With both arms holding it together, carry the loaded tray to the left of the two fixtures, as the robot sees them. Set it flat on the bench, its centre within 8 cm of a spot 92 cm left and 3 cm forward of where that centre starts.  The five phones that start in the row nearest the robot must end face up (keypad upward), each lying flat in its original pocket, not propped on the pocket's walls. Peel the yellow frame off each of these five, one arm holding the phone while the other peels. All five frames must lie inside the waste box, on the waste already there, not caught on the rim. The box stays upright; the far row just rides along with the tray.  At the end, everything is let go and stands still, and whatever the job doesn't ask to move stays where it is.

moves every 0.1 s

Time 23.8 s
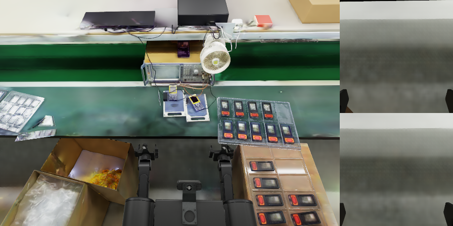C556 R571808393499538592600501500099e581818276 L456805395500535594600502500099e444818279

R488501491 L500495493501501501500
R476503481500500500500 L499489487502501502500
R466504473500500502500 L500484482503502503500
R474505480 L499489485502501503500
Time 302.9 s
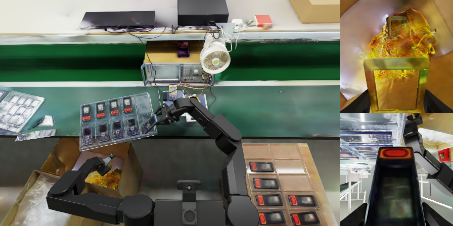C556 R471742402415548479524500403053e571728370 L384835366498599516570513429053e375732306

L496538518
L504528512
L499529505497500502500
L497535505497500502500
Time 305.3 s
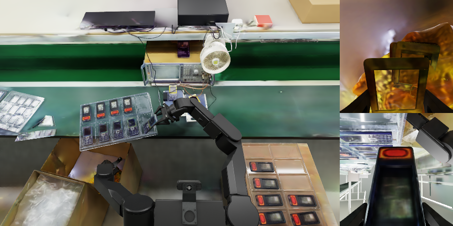C556 R471742402415548479524500403053e571728370 L382886380492598516573517433053e406774336

L506515490497502501500
L507512490497502500500
L506509490497502500500
L507509490498503500500
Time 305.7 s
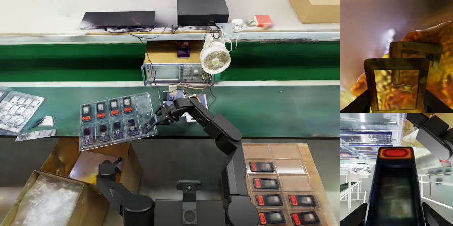C556 R471742402415548479524500403053e571728370 L381887380491598516573518434053e408776337

L508509491498503500500
L511510490497503499500
L508508492498502499500
L506504497
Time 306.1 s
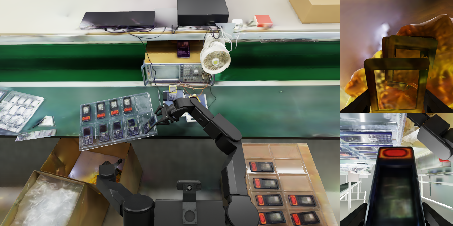C556 R471742402415548479524500403053e571728370 L381888377491599514572517432053e408776336

L507503500
L506502501
L502501500
hold
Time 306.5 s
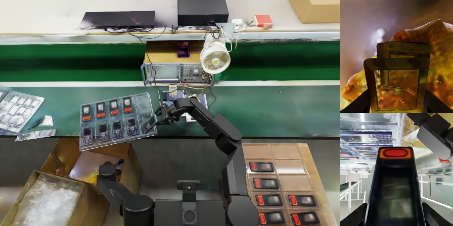C556 R471742402415548479524500403053e571728370 L383889378492599514571516432053e408776336

hold
hold
hold
L499500500500500500516
L499500500500500500516
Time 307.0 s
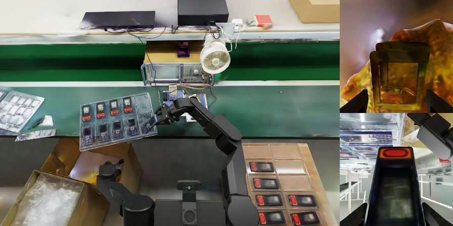C556 R471742402415548479524500403053e571728370 L383889377492599514571516431062e408777336

L498500500500499500510
hold
hold
hold
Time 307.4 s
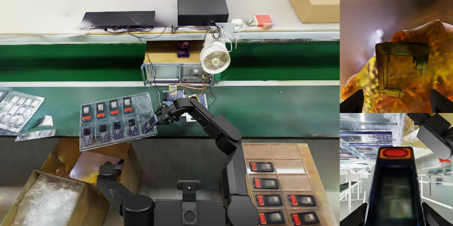C556 R471742402415548479524500403053e571728370 L384889377492599514571516431067e409777336

L496476501501501498500
L494453502502502495500
L493435505505503491500
L493429517508501492500
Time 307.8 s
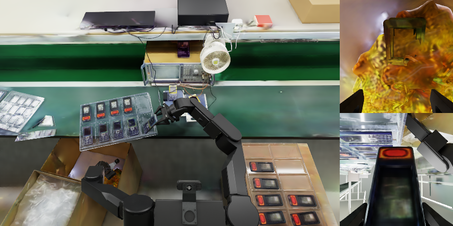C556 R471742402415548479524500403053e571728370 L378874374495599514570513430067e393762328

L513434512507503490500
L522438503506505489500
L526438498507505488500
L520436495508504490500e474461457
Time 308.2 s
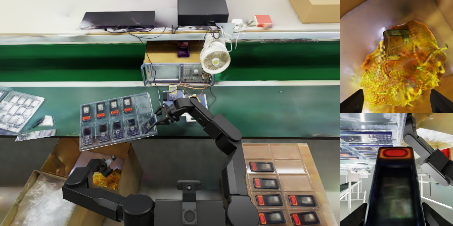C556 R471742402415548479524500403053e571728370 L383852372509598519568508427067e381745316

L522437491507504490500e479463456
L527441487507504489500
L529447479505505490500
L529446479505505490500
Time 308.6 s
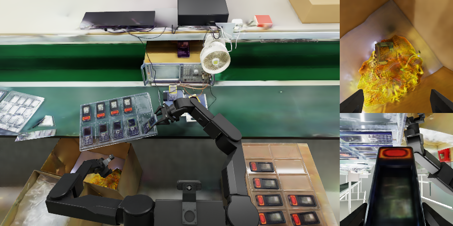C556 R471742402415548479524500403053e571728370 L391832365522594524565504424067e374731301

L529444480506505490500
L529444481507505490500
L529442482507504490500
L529441483507504491500
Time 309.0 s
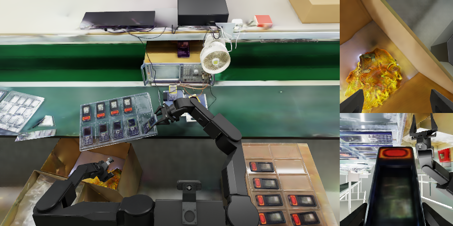C556 R471742402415548479524500403053e571728370 L401814354536589527562499421067e372719287

L530441485508505491500
L531441486509505490500
L532441492509506489500
L533441497509506488500
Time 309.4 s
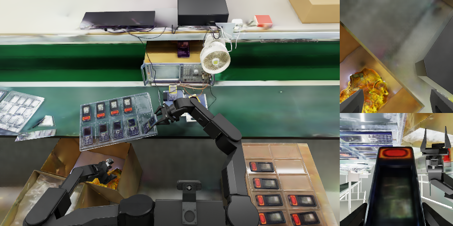C556 R471742402415548479524500403053e571728370 L413794348552580530556495417067e374710276

L533442509511506486500
L533444513511507486500e502493493
L531449524511507486500e499503505
L532458526509508485500
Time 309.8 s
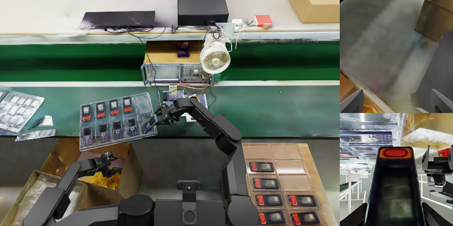C556 R471742402415548479524500403053e571728370 L426773353571563533547494412067e374709274

L528469531509507486500
L519474534508504489500
L514473534508503490500
L508480524507502494500
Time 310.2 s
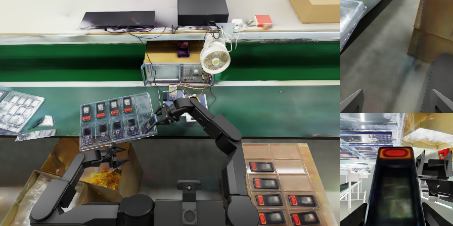C556 R471742402415548479524500403053e571728370 L435766363582548531539493408067e372718284

L508481525506501494500
L511477529507502492500
L515474537509504489500
L509481525506502493500
